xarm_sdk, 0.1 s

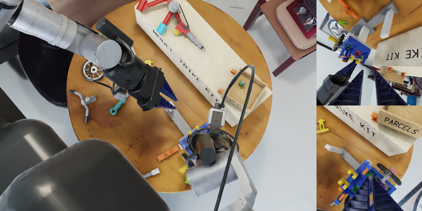R 340 -59 158, 32 27 -91, 63 -78 -1, 8. L 322 77 197, 22 -68 -70, 77 56 -30, 25. Camera 166 -33 1312, 11 12 -99, 74 -67 0
right.set_servo_cartesian([339.9, -58.6, 158.5, -179.6, -24.7, 38.6])
right.set_gripper_position(64)
left.set_servo_cartesian([322.0, 76.6, 196.9, -156.9, 40.4, 141.5])
left.set_gripper_position(203)

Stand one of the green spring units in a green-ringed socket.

right.set_servo_cartesian([339.7, -57.8, 157.9, -179.6, -24.7, 38.7])
right.set_gripper_position(0)
left.set_servo_cartesian([336.5, 55.1, 193.1, -165.0, 44.0, 130.6])
left.set_gripper_position(200)
